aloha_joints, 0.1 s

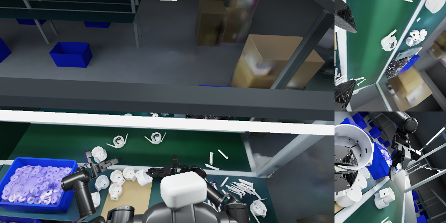R joints -19 -20 46 -91 -43 19 39, 361 168 197, 8 99 -9, 87 -11 -48, 6. L joints -5 34 32 -96 33 81 -61, 450 360 235, 59 -72 -36, -27 -60 76, 92. Camera -71 73 1383, 63 -4 -77, -3 -100 2
[-0.087, 0.586, 0.561, -1.683, 0.583, 1.410, -1.058, 1.00, -0.327, -0.348, 0.803, -1.595, -0.749, 0.331, 0.681, 0.07]

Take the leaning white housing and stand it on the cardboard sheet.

[-0.122, 0.598, 0.613, -1.722, 0.478, 1.456, -0.881, 0.57, -0.437, -0.354, 0.954, -1.686, -0.590, 0.462, 0.647, 0.00]
